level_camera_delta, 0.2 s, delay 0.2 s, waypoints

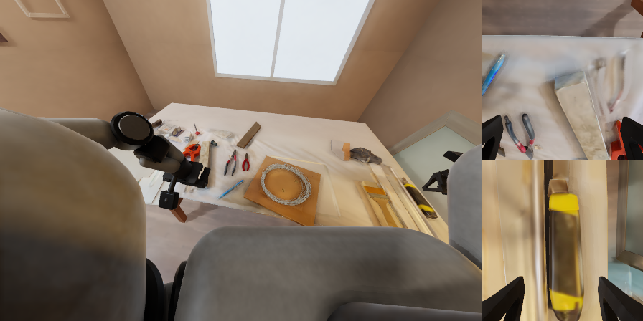R 709 420 264, 9 96 27, 96 -1 -27, 54. L -163 390 277, 6 97 25, -98 1 21, 89. Base. Camera 502, 0 72 70, 100 -1 0

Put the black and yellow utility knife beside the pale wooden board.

R502502501500502501502 L500500500500501500501 B500500500
